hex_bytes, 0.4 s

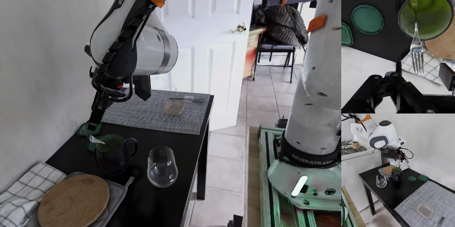R -234 352 527, -48 88 -1, 11 5 -99, 58. Camera 542, -3 54 84, 100 5 0

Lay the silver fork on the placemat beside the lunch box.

7D684582980A7D97E5580
